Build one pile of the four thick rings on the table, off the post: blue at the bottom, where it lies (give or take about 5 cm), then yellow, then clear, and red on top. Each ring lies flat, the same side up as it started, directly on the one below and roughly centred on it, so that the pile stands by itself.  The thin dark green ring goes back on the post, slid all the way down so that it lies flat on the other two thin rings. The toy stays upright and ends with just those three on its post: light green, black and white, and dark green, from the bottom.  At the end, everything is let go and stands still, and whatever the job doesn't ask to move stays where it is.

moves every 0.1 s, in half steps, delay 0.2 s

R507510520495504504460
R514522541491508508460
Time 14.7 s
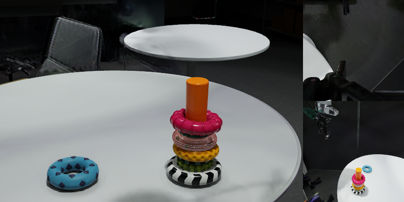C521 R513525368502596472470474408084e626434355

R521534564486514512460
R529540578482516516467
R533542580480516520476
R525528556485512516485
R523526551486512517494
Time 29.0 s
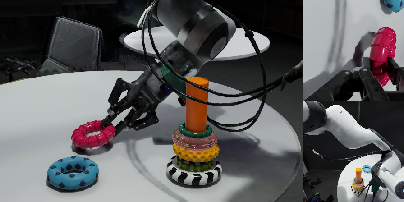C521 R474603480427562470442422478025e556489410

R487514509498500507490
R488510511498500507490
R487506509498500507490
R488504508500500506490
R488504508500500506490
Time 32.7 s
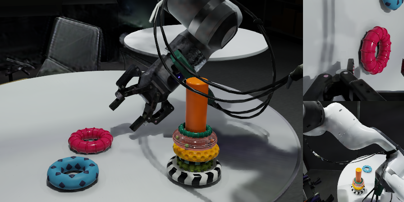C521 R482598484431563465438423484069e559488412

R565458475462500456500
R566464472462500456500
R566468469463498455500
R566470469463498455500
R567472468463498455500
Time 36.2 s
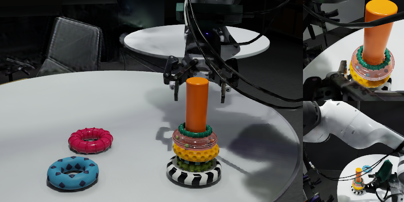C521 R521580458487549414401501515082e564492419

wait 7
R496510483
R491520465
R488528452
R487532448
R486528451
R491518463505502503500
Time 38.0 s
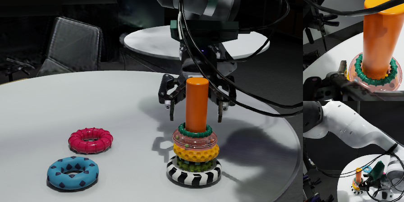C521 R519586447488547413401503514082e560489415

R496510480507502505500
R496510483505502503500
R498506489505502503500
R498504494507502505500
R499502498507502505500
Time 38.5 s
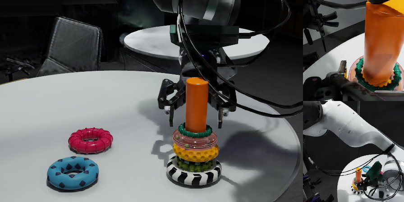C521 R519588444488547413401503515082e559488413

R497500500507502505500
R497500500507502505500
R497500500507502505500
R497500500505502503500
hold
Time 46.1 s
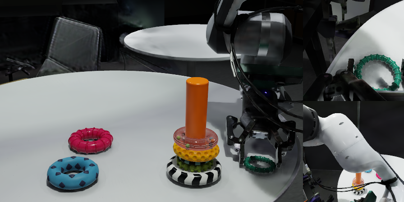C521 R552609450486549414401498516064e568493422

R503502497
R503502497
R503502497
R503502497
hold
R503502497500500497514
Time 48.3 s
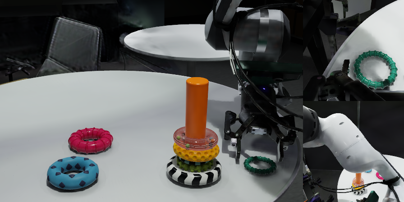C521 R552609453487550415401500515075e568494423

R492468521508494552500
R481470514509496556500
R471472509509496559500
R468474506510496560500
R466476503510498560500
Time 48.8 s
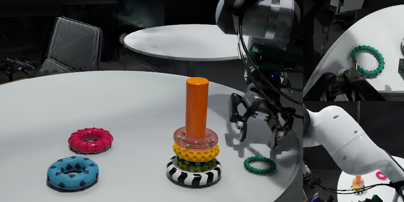C521 R552603460478552417404475510057e574491425

R466476503513498560500
R466478503513498560500
R466480503514498559500
R463482503514500559500
R463482503514500559500
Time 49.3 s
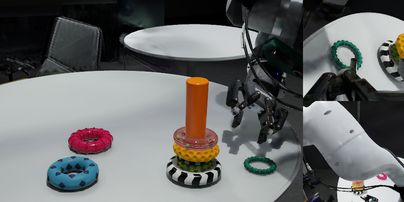C521 R546598462464547419418444504057e579489427

R463484503514500559500
R464484502514498559500
R464482502514498559500
R464482502514498559500
R474486501510500545500
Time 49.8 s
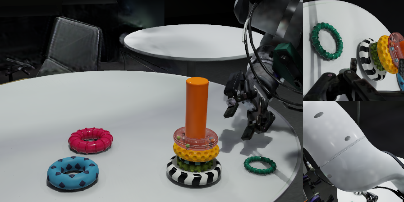C521 R540595463452539421441419496057e583488429

R479486500507500542500
R479488500506500540500
R479490500506500540500
R479492500506500540500
R480494501506498540500
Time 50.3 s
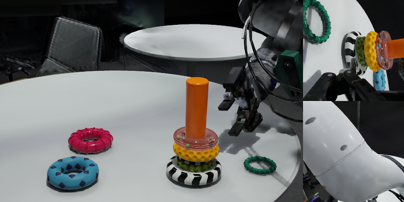C521 R535592463445532423463408489058e586489430

R480496501506498540500
R484498503503498534500
R490500506501500526500
R494504508500502518500
R497504508499502514500
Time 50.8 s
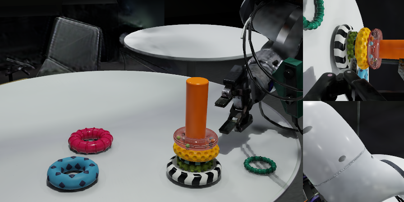C521 R532589462441525423480403484058e588490431

R497504508499502511500
R497504508499502511500
R497504505499500508500
R500506503
R500504503
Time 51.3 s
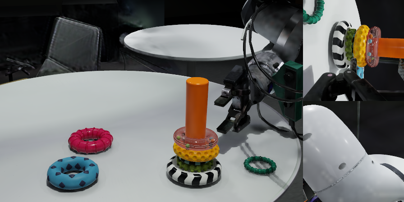C521 R532589463440522423485402484058e589492432

hold
hold
hold
hold
hold
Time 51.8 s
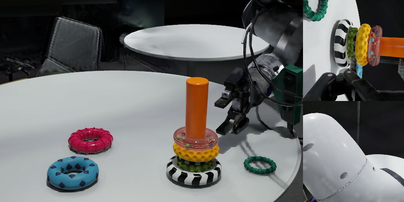C521 R531590463439520423488402484058e590494433

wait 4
R491508484
R482516470
R473522460
R466526455
R467524460
R475520469
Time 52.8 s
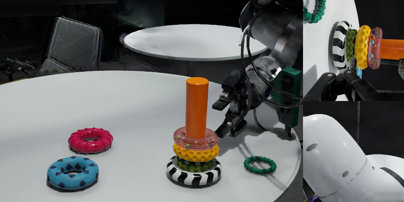C521 R529591460440519422488402486058e589494433

R480514475504504499500
R484510479504506499500
R486506481504506499500
R486504481506504498500
R486502481506504498500
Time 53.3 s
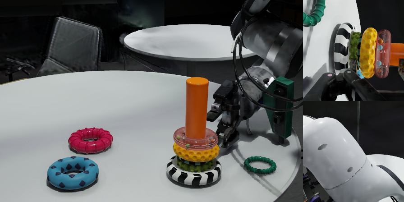C521 R525594455441518422488402487058e586494432

R483504480507504499500
R486504483507504499500
R491504487507504499500
R494504490506504498500
R496502493506504498500
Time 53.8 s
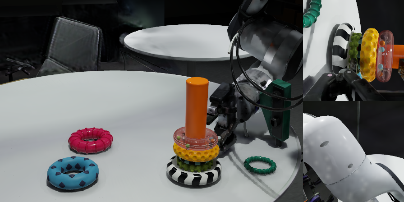C521 R523595453440518422488402487058e585493431

R498502494504504499500
R496502495504504499500
R498500494
R499500496
hold
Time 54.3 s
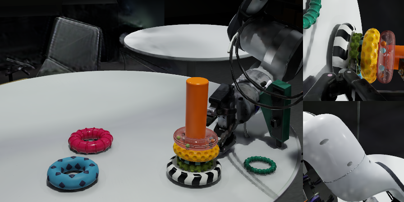C521 R523595452440519423487402486058e585492430

hold
hold
hold
hold
hold
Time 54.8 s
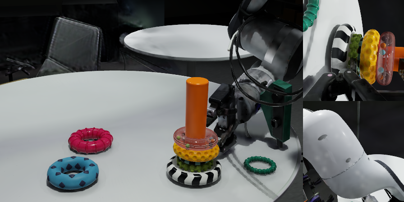C521 R523595451439520423487402485058e584490430

R500502503500500500460
R500502503500500500460
R500502503500500500460
R500502503500500500460
R498502501500500500460
R498502501500500500460
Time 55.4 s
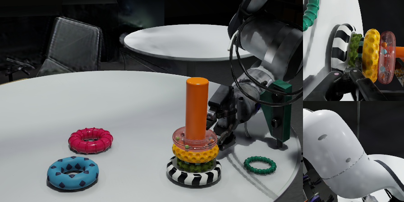C521 R523595452439520423487402485045e585490430

R498502501
R498502501
R500502500
R500502500
R500476500
R500450500
R500412500
R502378496
R503354492
R508346488
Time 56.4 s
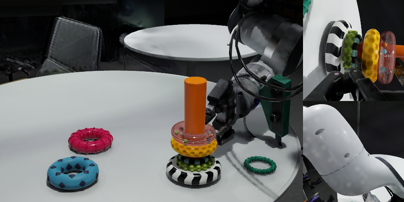C521 R522590453439521424488402483045e585487429

R511346482
R516350478496498495490
R517358477496498495490
R516362476496498495490
R496390474496498493490
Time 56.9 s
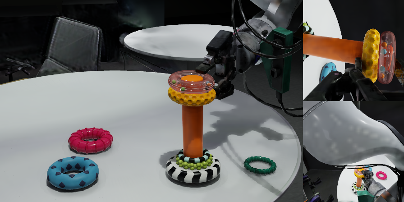C521 R520565455438521424489402483045e588472422

R478414474496498493490
R451452471496498493490
R428484472498498494490
R415506476498500494490
R412524481498500494490
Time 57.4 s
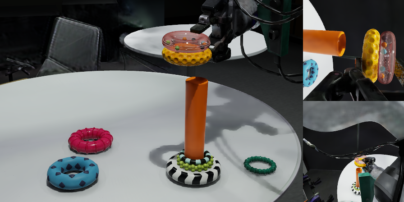C521 R516548453439522424488402482045e589462415

R413534488498500494490
R414542496
R433536503
R433540505
R430544508499500496490
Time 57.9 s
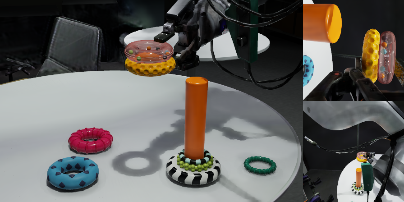C521 R500552448439524424486403480045e583464414

R422550507
R434542507
R432546504499498496490
R429552507
R423558506499500496490
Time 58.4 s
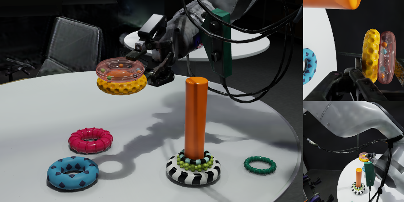C521 R488560447439525425485403479045e577471416

R437550507
R437556507
R437560507499498496490
R430568508
R441558506
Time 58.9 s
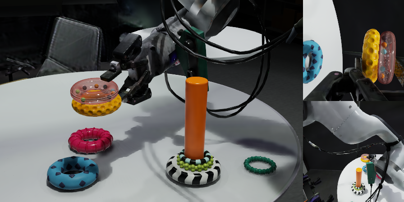C521 R478569446440527425484404478045e572478418

R447566506499500496490
R457570508
R464570510
R471558509
R478552508
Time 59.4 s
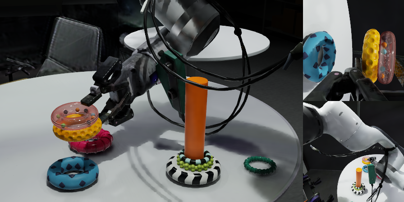C521 R468581446440529425483404477045e566489419

R484544509
R487538509
R489532509
R490526506
R491524505
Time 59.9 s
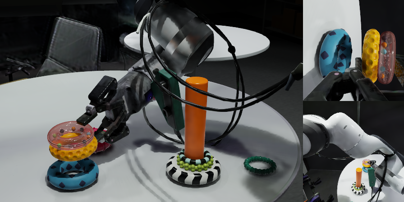C521 R466590446440529425482404477045e565497421

R491522505
R491522505
R493520504
R493516504
R493510504
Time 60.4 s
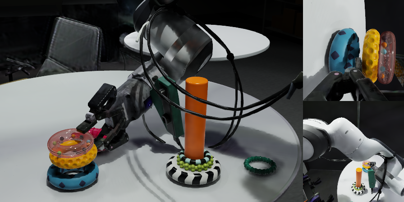C521 R466594447440529425482404477045e564501421

R494506505
R494504505
R495504504
R496504501
R498502501
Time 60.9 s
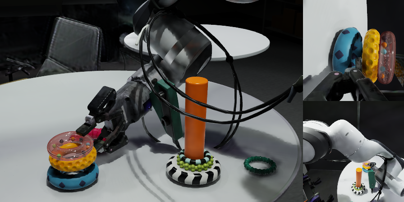C521 R465595447440529425482404477045e564502422

hold
hold
R503496500
R503496500
R504496499
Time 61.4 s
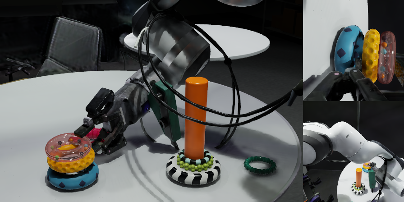C521 R464596447440529425482404478045e564504422

R503498497
R505498496
R505498496
R503500497
R503500497
hold
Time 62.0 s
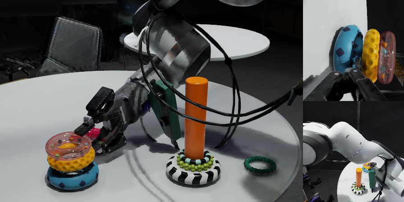C521 R464596447440528425482404478045e564504422

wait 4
R500500500502500499514
R500500500502500499505
R500500500500500500505
hold
hold
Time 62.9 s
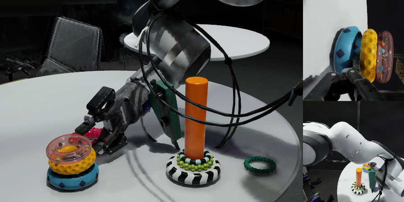C521 R465596447440529425482404478050e564504422

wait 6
R513492515
R523488530
R534480542506502495490
R538476549511504488490
R533472550520506477492
R529468549531508468500
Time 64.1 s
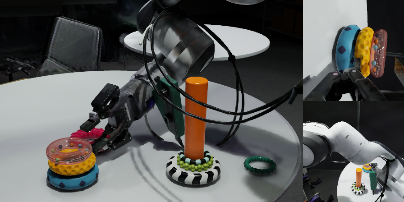C521 R468595451440529426481404478044e565503423

R521472548537510463500
R518476545540512457500
R518482545541514456500
R520488547541516456500
R522494550541516459500
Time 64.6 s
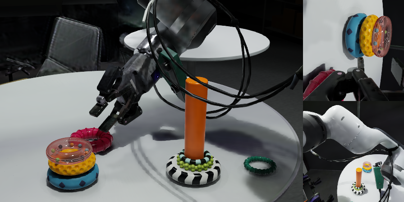C521 R471590462444552435464414463040e565493420

R522498553540516460500
R522502555540516460500
R520504557540514460500
R516502539529510472500
R513504536527510473500
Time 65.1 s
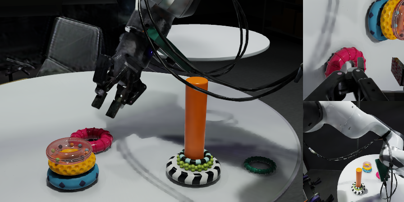C521 R473590473456578455441437449040e560484412

R513504539526510475500
R514506541527510476500
R508502530520508483500
R504502526519506486500
R504504526518506487500
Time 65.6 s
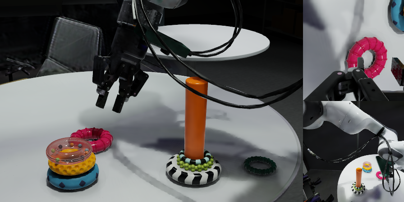C521 R475591479468590469429456445040e556483407

R504506529519506486500
R504508529519506486500
R502510530519504486500
R501512528518504487500
R500510524515504490500
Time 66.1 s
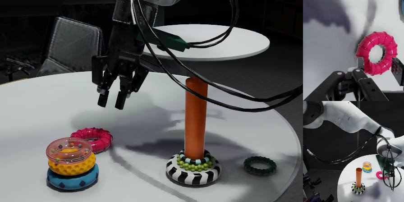C521 R476591483475594477425466444040e554483405

R496508520510502494500
R495506518509502495500
R495504518509500498500
R493504517509500498500
R493504514507500499500
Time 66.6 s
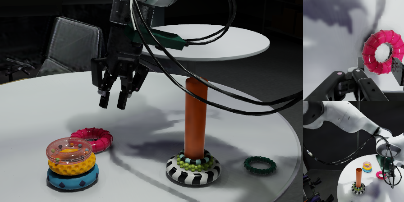C521 R477592484478596481422471444040e553483404

R494504511506500498500
R494504508
R497502505
hold
hold
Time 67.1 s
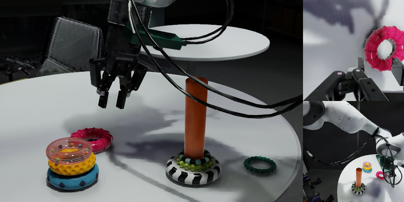C521 R476593486480596483422474443040e552484403

hold
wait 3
R493518495
R488538492
R482556489
R477564489
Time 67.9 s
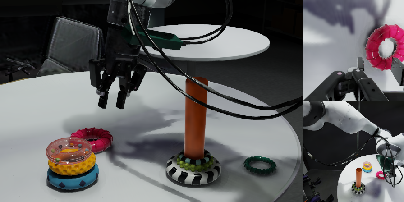C521 R476593486480597484422474443040e552485403

R475562490
R478546493
R480534496
R482526497
R482520497500502506500
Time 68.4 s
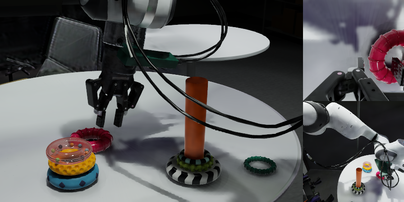C521 R474604484482597484422476443040e550491404

R483520496498502507500
R482520495498502507500
R483520493497502505500
R482520495497502505500
R483514496497502505500
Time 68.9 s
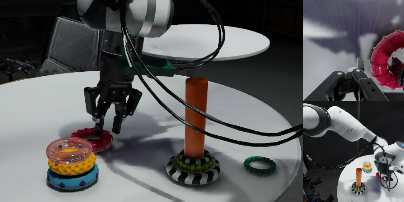C521 R473608484482597485422477442040e549494404

R485508498498502507500
R487504498498502507500
R487502498497502508500
R489500496495502507500
R489500496495502507500
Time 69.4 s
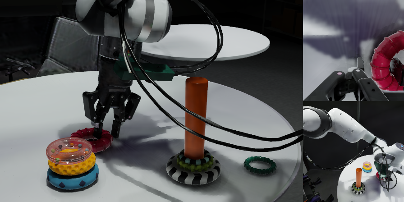C521 R473610484482597485422477442040e549495404

R492500497497500505500
R494502500
hold
hold
hold
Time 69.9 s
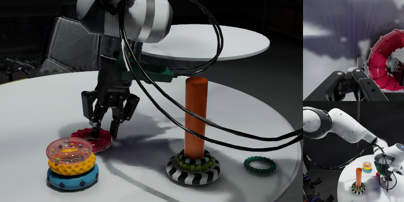C521 R471610483480597484421474444040e549496405

hold
hold
hold
R502498499500500500461
R502498499500500500461
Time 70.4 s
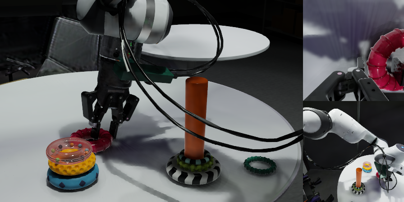C521 R471610484479596484422474443040e549496405

R502498499500500500464
R502500499500500500471
R502500499500500500471
R502500499500500500471
hold
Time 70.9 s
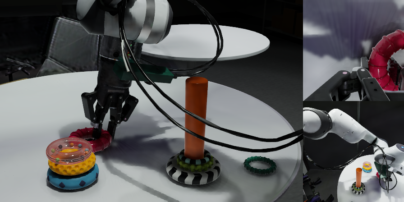C521 R471610484479596484422474443029e549495405

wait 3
R502476499
R502452499
R501414486
R501382470
R504366435
R509364401498500494490
R513378369495502491490
R523416390496502490490
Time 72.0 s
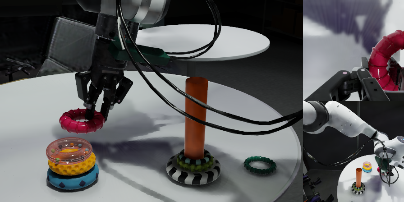C521 R467596482476596485424472442029e550488402

R528428383496504490490
R530450391498504491490
R529462393499506493490
R524470400502506493490
R524492415502506493490
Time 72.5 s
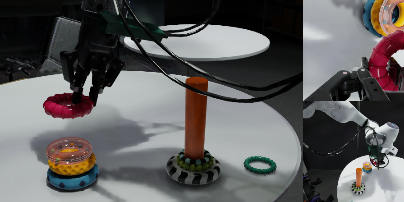C521 R464582463477596483424471442029e552471390

R525508431502504493490
R526518451502504493490
R525522470500504494490
R520520483502506496490
R515516492
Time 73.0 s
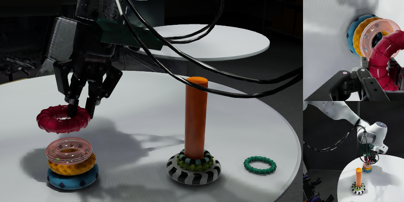C521 R465583449479596483424473441029e553465383

R509514495
R506514495
R503516497
R502518499
R500518500
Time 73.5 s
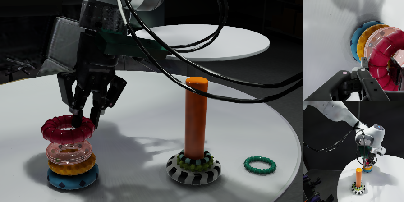C521 R467587448479597484423474442029e553465383

R501514502
R501508502
hold
hold
hold
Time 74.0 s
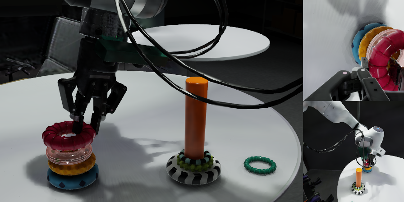C521 R467590447480597484423474442029e552466383

hold
R500500497
R501500492
R501498492
R502498493
R502496496
R502496496
R502496496500502500514
